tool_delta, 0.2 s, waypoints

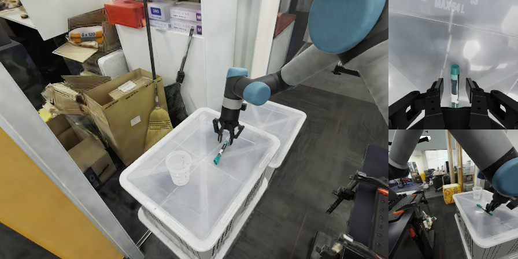R 92 669 627, -15 94 -30, 89 0 -45, 36. Camera 702, -4 69 72, 100 6 0

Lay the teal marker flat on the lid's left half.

R499501509500500500501
